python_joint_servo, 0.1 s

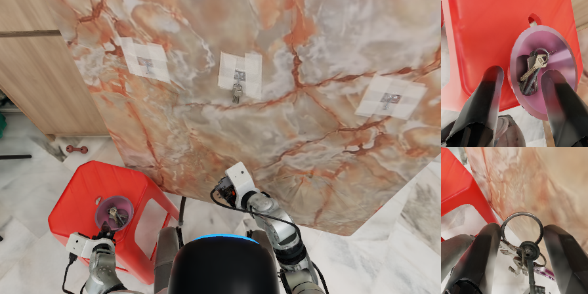R joints -29 -12 17 -29 19 81 7, 321 1 231, 62 52 -59, 64 -77 0, 34. L joints 2 0 48 6 -47 35 10, 223 363 76, 64 41 -65, 77 -35 54, 31. Camera 1 -4 934, 53 3 -85, 5 -100 -1
right.servo_j([-0.507, -0.207, 0.294, -0.501, 0.332, 1.408, 0.115])
right.gripper.move(0.034)
left.servo_j([0.027, 0.004, 0.833, 0.113, -0.814, 0.603, 0.176])
left.gripper.move(0.031)

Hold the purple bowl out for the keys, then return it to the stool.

right.gripper.move(0.000)
left.servo_j([0.034, -0.002, 0.830, 0.109, -0.809, 0.600, 0.179])
left.gripper.move(0.032)
